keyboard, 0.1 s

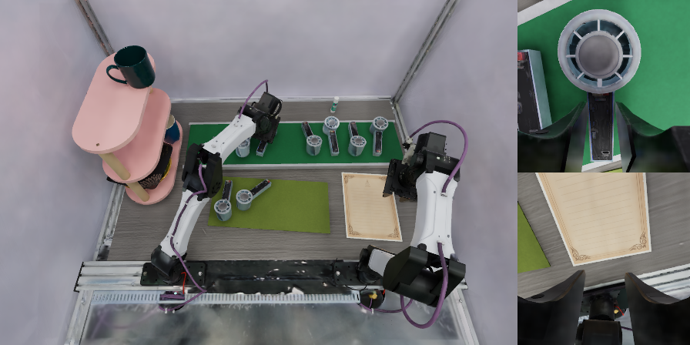R 393 781 363, 9 94 32, 96 0 -30, 43. L 11 899 664, 19 85 49, 93 1 -37, 29. Camera 966, -2 87 49, 100 2 0

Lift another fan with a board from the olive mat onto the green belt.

L> a1 r1 s1 z15
